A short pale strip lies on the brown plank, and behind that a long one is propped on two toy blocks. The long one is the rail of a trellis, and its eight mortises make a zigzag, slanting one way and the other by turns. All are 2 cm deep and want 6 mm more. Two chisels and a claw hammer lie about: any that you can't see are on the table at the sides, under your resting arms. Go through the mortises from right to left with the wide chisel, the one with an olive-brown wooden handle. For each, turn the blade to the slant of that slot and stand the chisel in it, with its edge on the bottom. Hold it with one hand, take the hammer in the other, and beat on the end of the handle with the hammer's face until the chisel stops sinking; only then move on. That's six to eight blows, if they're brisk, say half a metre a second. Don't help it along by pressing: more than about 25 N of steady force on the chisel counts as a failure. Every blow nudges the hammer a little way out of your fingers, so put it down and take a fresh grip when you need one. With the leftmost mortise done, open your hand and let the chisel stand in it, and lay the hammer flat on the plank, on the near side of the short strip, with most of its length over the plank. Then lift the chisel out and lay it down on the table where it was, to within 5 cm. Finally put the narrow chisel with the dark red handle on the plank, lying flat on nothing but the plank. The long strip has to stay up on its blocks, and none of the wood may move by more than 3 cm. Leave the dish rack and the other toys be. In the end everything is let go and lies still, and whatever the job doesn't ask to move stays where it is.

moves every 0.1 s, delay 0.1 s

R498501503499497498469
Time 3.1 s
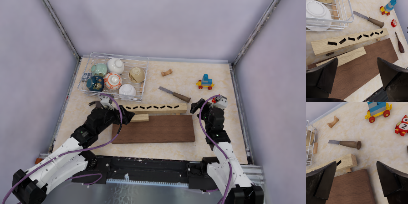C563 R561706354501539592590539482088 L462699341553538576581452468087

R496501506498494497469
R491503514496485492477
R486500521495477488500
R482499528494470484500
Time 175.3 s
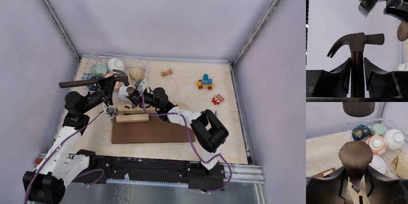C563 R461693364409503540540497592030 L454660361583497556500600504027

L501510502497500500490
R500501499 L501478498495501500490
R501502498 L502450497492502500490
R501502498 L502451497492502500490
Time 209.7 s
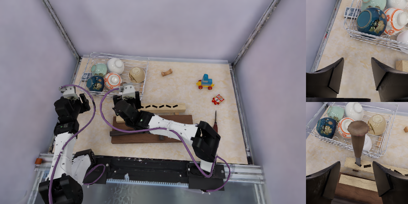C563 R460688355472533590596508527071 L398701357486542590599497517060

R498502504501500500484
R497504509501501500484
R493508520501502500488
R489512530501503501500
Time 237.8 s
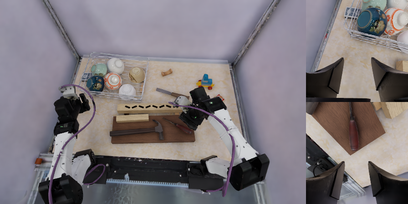C563 R546704326477596515555500583052 L397700357486542590599497517060

R496493504504497504500
R495492506505498504500
R494492507505498505500
R494492507505498504500
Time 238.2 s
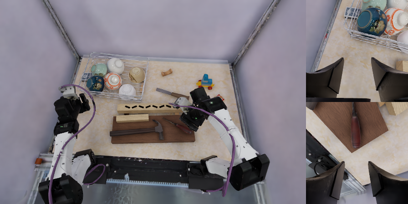C563 R546704326477596514554501584052 L397700357486542590599497517060

R495493507505498504500
R496495507504499503500
R497497505503500502500
R498499504
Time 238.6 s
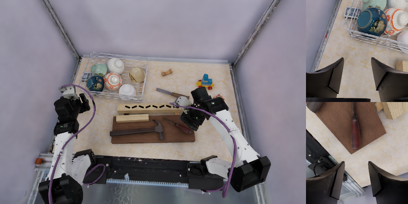C563 R546702327474595517553500585052 L397700357486542590599497517060

R498500503
hold
hold
hold
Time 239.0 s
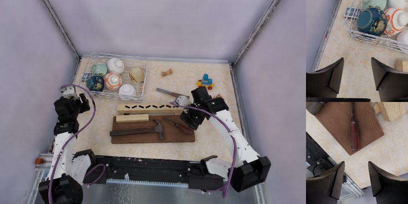C563 R545702328473595518553499585052 L397700357486542590599497517060

hold
hold
hold
hold
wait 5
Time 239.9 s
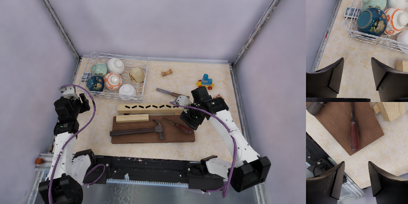C563 R545702328473595518554499584052 L397700357486542590599497517060

hold
hold
hold
hold
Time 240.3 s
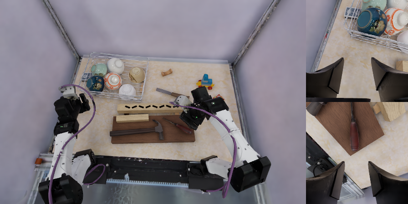C563 R545702328473595518554499584052 L397700357486542590599497517060

done
